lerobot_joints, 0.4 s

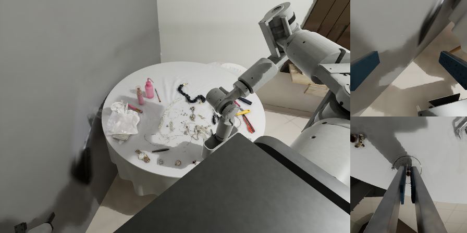R joints -6 48 -34 -114 67 58 82, 230 -413 25, 0 -1 -100, -4 -100 1, 6. L joints -80 -93 115 -97 19 44 -18, 502 303 -60, 70 -15 -69, -20 -98 1, 94. Torso joints 241. Base. Head -38 47. Camera 47 -38 722, 53 -43 -73, -63 -78 0
{"right_j1.pos": -6.3, "right_j2.pos": 47.6, "right_j3.pos": -34.1, "right_j4.pos": -113.8, "right_j5.pos": 67.2, "right_j6.pos": 58.0, "right_j7.pos": 81.8, "right_grip.pos": 7, "left_j1.pos": -80.0, "left_j2.pos": -92.5, "left_j3.pos": 114.9, "left_j4.pos": -97.3, "left_j5.pos": 18.9, "left_j6.pos": 44.4, "left_j7.pos": -18.1, "left_grip.pos": 100, "t1.pos": 241.0, "forward.pos": 0.0, "left.pos": 0.0, "turn_left.pos": 0.0, "pan.pos": -38.4, "tilt.pos": 47.0}

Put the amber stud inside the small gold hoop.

{"right_j1.pos": -7.9, "right_j2.pos": 48.1, "right_j3.pos": -34.2, "right_j4.pos": -112.8, "right_j5.pos": 65.9, "right_j6.pos": 57.3, "right_j7.pos": 82.2, "right_grip.pos": 2, "left_j1.pos": -80.0, "left_j2.pos": -92.5, "left_j3.pos": 114.9, "left_j4.pos": -97.3, "left_j5.pos": 18.9, "left_j6.pos": 44.4, "left_j7.pos": -18.1, "left_grip.pos": 100, "t1.pos": 241.1, "forward.pos": 0.0, "left.pos": 0.0, "turn_left.pos": 0.0, "pan.pos": -38.4, "tilt.pos": 46.9}
